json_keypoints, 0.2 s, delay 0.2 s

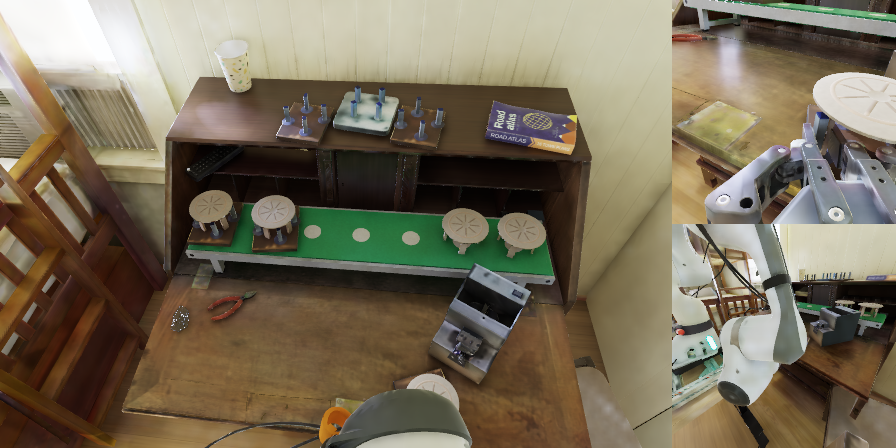R 225 -332 24, 93 30 -22, 32 -95 4, 17. Camera -18 -202 947, 64 -1 -77, -6 -100 -4
{"arm": {"points": [113.7, -367.9, 50.1, 219.1, -314.0, 22.9, 230.9, -349.5, 24.4]}}

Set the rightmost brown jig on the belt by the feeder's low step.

{"arm": {"points": [112.7, -362.3, 51.6, 218.4, -306.0, 24.1, 232.8, -356.4, 26.3]}}
